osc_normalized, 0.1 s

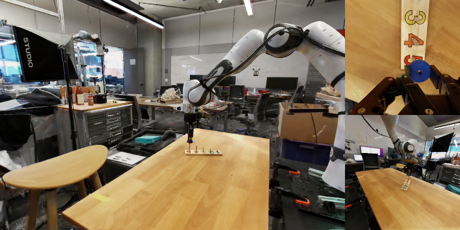R 665 -70 85, -1 0 -100, -50 87 1, 38. Camera 263 828 432, 49 -85 -20, -86 -50 1

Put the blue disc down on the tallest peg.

[-0.002, 0.001, -0.007, 0.000, 0.000, 0.000, 1.00]
